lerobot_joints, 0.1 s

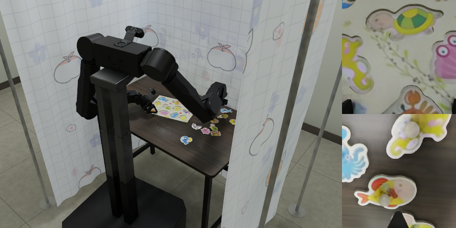R joints -29 27 28 -67 -35 -14 89, 570 -312 60, -7 -2 -100, -3 -100 2, 0. L joints -8 -8 -17 92 3 -17 -37, 457 80 19, 59 -39 -71, -56 -83 -1, 81. Torso joints 28. Base. Camera -1027 -971 1217, 70 43 -56, 53 -85 0
{"right_j1.pos": -29.4, "right_j2.pos": 26.6, "right_j3.pos": 28.4, "right_j4.pos": -66.7, "right_j5.pos": -35.5, "right_j6.pos": -14.3, "right_j7.pos": 89.2, "right_grip.pos": 0, "left_j1.pos": -7.8, "left_j2.pos": -8.4, "left_j3.pos": -16.7, "left_j4.pos": 92.1, "left_j5.pos": 3.1, "left_j6.pos": -16.6, "left_j7.pos": -37.0, "left_grip.pos": 81, "t1.pos": 27.7, "forward.pos": 0.0, "left.pos": 0.0, "turn_left.pos": 0.0}

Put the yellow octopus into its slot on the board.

{"right_j1.pos": -29.8, "right_j2.pos": 26.7, "right_j3.pos": 28.3, "right_j4.pos": -66.1, "right_j5.pos": -39.3, "right_j6.pos": -12.5, "right_j7.pos": 87.0, "right_grip.pos": 15, "left_j1.pos": -7.8, "left_j2.pos": -8.4, "left_j3.pos": -16.7, "left_j4.pos": 92.1, "left_j5.pos": 3.1, "left_j6.pos": -16.6, "left_j7.pos": -37.0, "left_grip.pos": 80, "t1.pos": 27.7, "forward.pos": 0.0, "left.pos": 0.0, "turn_left.pos": 0.0}
